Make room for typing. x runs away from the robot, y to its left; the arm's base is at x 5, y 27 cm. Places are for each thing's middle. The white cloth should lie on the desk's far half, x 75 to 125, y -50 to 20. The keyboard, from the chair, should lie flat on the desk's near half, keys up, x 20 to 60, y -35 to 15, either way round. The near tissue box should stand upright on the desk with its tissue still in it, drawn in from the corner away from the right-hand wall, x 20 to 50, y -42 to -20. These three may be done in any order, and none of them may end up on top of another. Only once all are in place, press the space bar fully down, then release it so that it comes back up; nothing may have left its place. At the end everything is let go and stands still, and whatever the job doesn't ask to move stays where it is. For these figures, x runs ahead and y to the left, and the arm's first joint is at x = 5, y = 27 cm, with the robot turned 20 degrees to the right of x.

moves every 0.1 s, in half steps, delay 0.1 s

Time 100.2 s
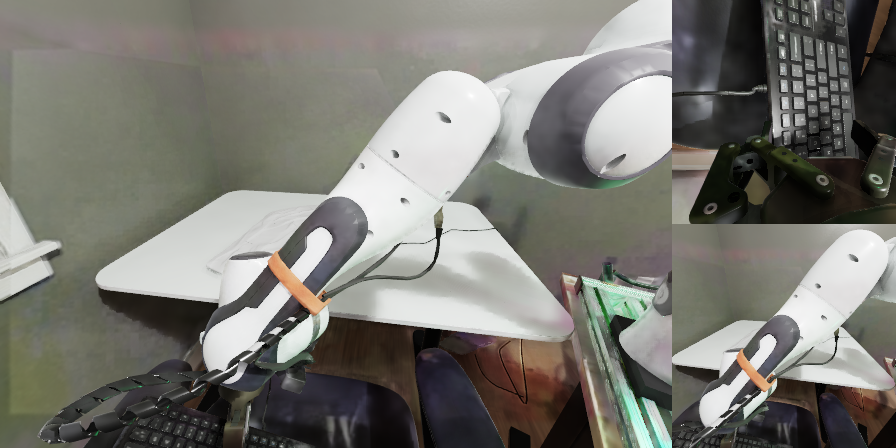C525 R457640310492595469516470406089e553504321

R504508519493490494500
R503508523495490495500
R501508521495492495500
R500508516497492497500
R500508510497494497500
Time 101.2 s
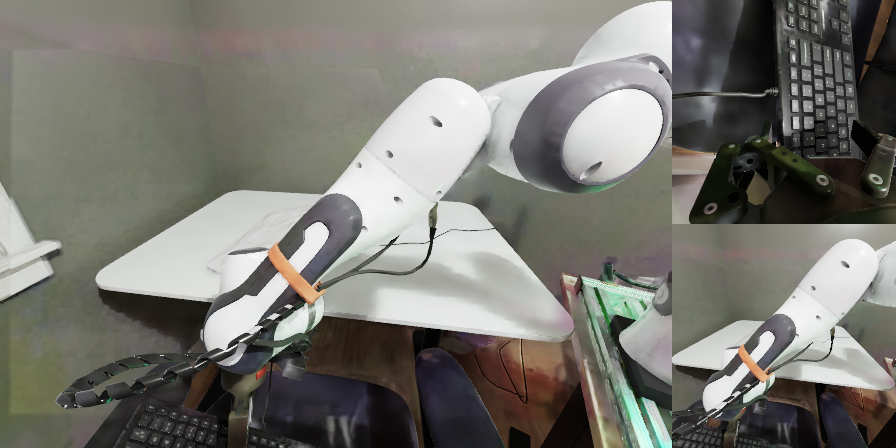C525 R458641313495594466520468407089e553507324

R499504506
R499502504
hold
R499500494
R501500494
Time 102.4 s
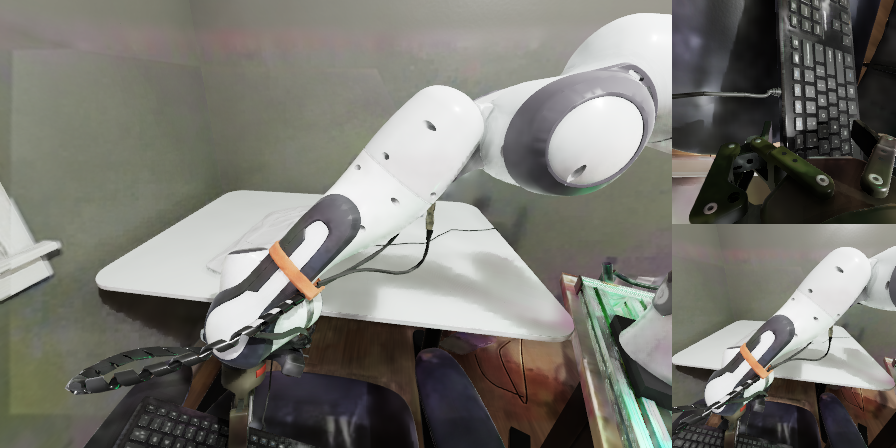C525 R457642313496593463522465409089e553509328

R508508510456486522500
R505516503459488517500
R498522491466490515500
R488532474475494511500
R481538460479494509500
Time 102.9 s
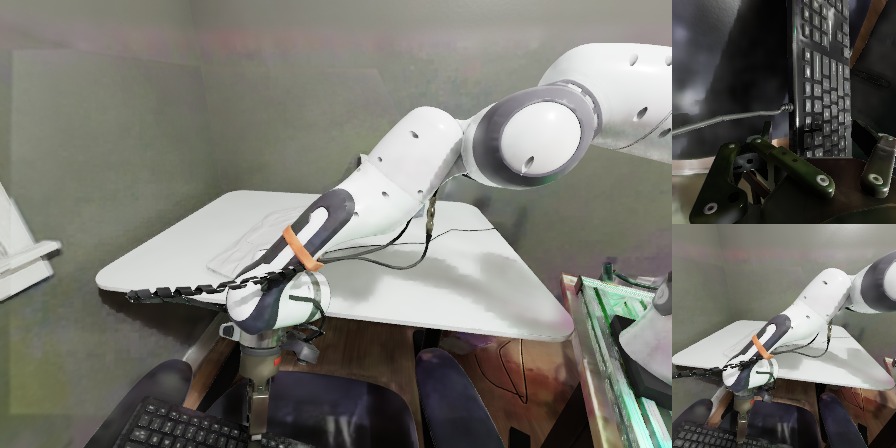C525 R461645315494584445532450420089e555514338

R485518459484496508473
R493496470486498507473
R500474484488498505471
R504456491486496505480
R512448495485496505482
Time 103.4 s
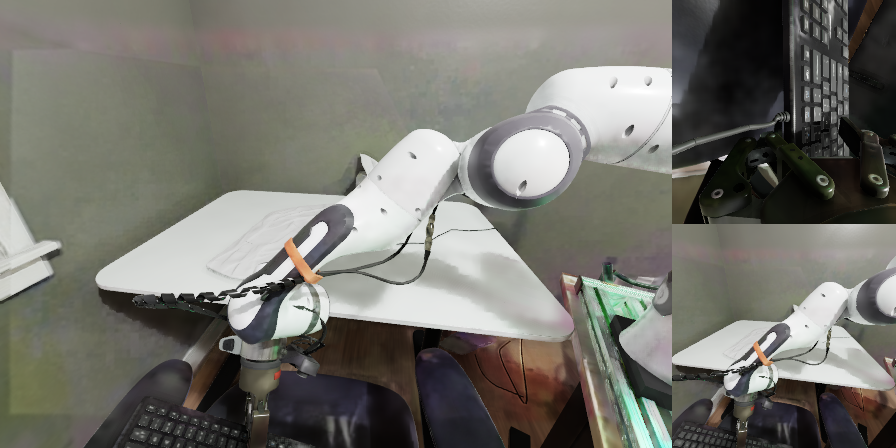C525 R461649310494580440536446424063e556520339

R521440491483494502491
R526434484481494502483
R532430477479492501490
R533428475477490501470
R535428473475488500479
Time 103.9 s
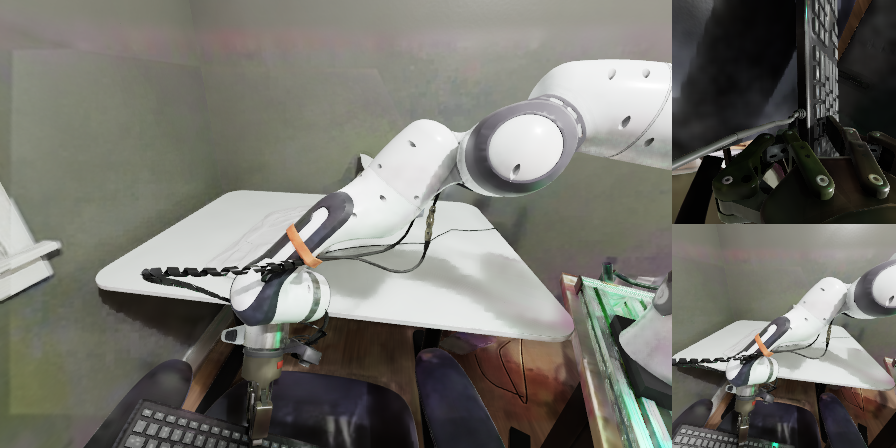C525 R462644311496576435539441429039e556518342

R528440478479492501462
R522454478483496502471
R514466485489498502475
R511472486491500502476
R509474488493500503477
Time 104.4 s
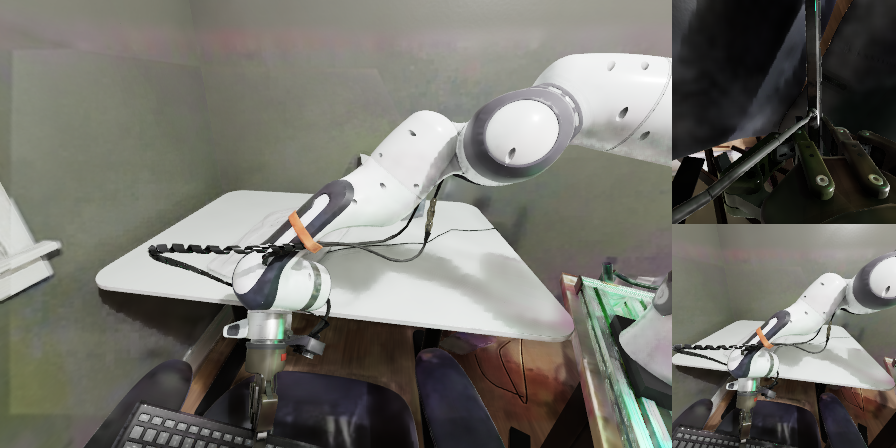C525 R465639309499571430541436435023e557515345

R509474488493500503477
R509476490
R506480493496502501479
R503486497498502500479
R500492500500502500480
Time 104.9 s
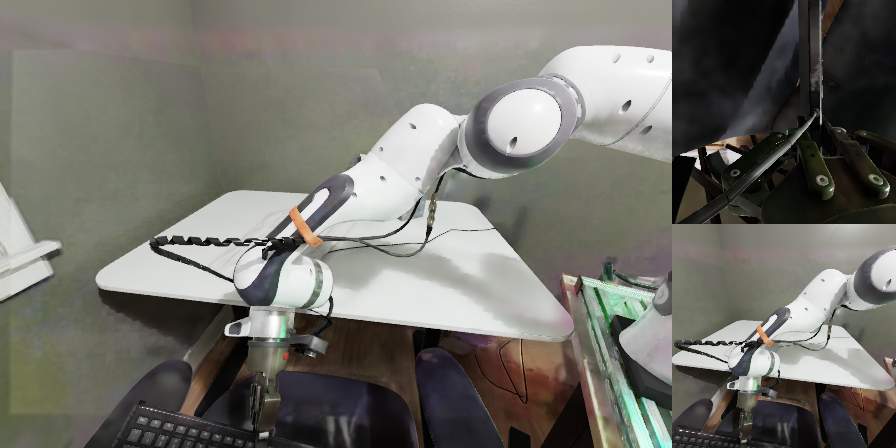C525 R467636308499569428542435437019e557512345

R498498501500502500481
R498502501500502500481
R496504499
R496504499
R496504499
R497502497
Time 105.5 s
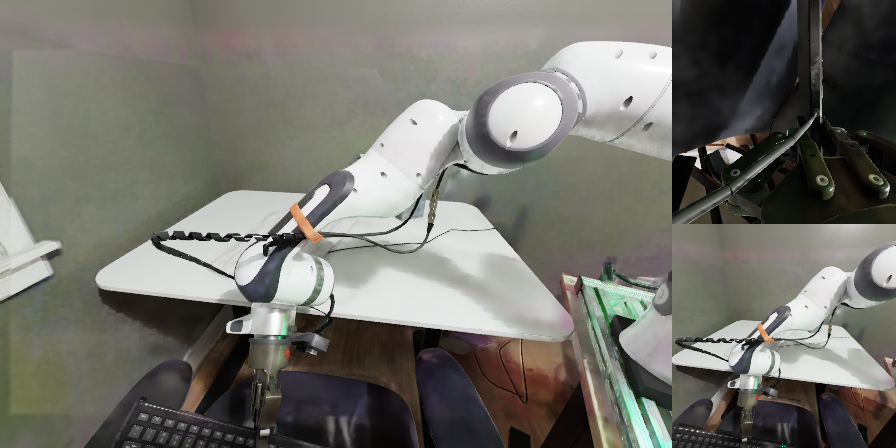C525 R467635308498569427541434437019e557511346

R501484496
R505464495
R511442498
R514422501
R514398511
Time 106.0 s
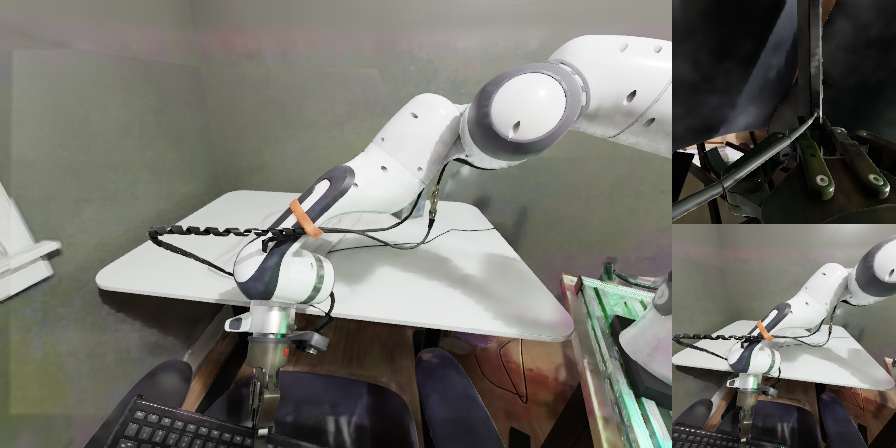C525 R467632307498569427541434437019e557507346

R512382519
R511372523
R512368526
R515366524
R517364523499498494490
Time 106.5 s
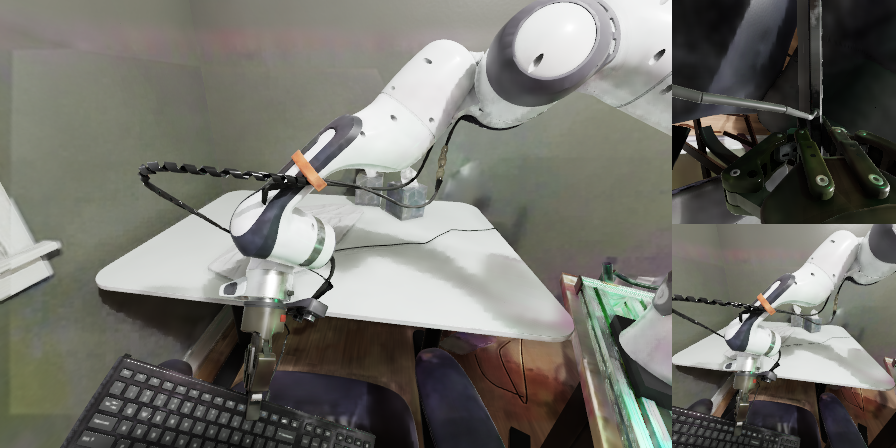C525 R465613311496569428543436436019e560492348

R519400515499498494490
R519436508497498493490
R518470502497500493490
R515490499497500493490
R511496498497500493490
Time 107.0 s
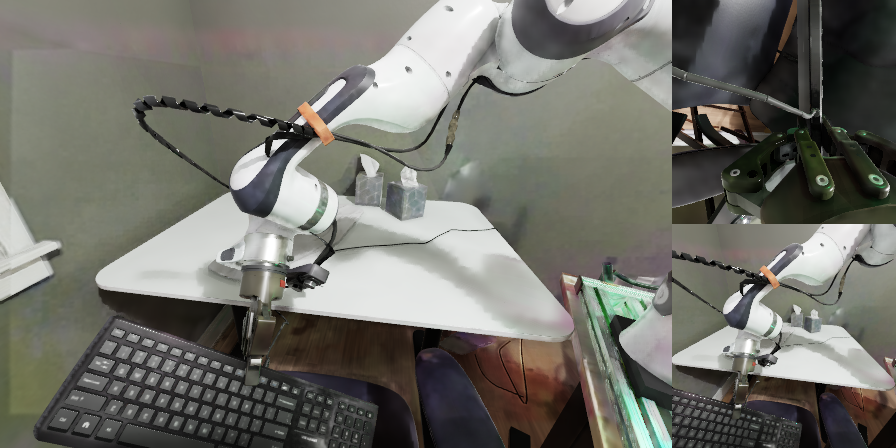C525 R466599313497570428544437436019e564481348

R504492501497500495490
R500488502
R497488503
R495490505
R493492503
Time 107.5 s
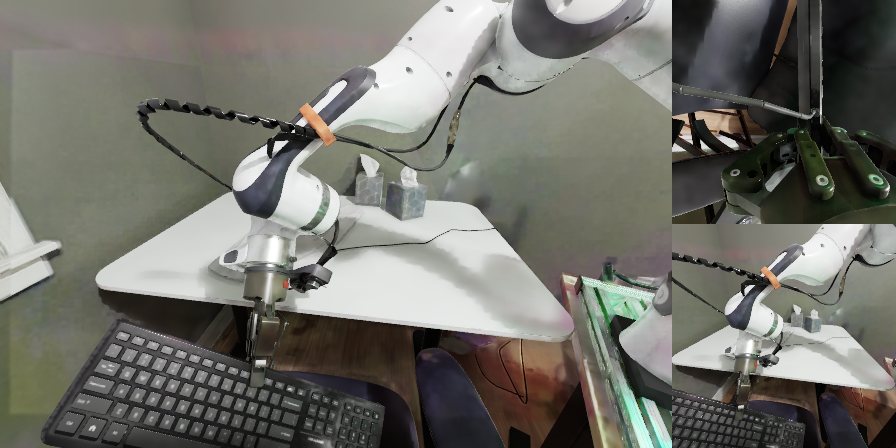C525 R468599313498569427542435437019e564481349

R494498501
R496502501
R498504500
R500506500
R500506500
R500506500
R500506500
R500506500
R500506500
R500506500
R509470521495508486490
R517434541489514475490
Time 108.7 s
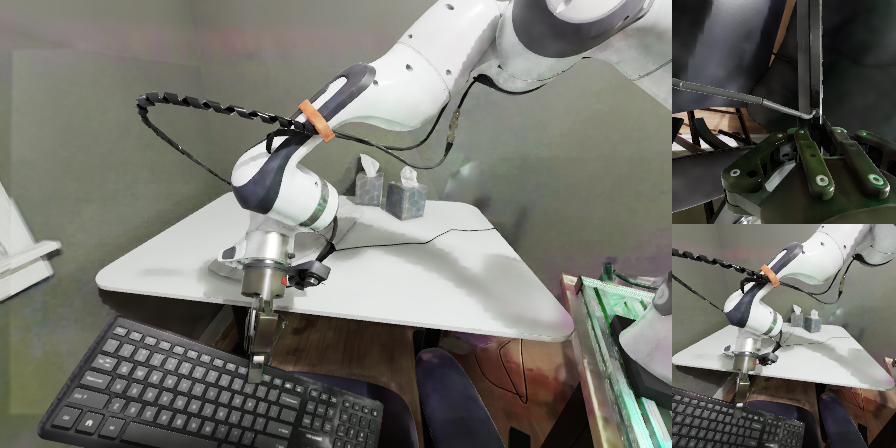C525 R468597313498568427541434437019e564480349

R528404564485520468490
R536382582482524465490
R546390585483530469490
R553408580484532474490
R550434557488528481490
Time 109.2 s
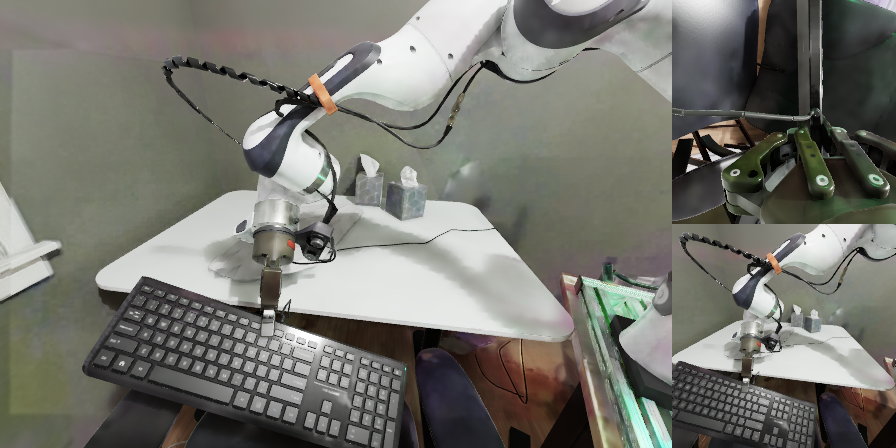C525 R472584325502562422520423440019e568476353

R563452548490532483490
R570460543489536485490
R566466534491534488490
R572468544492536490490
R576470551496540491490
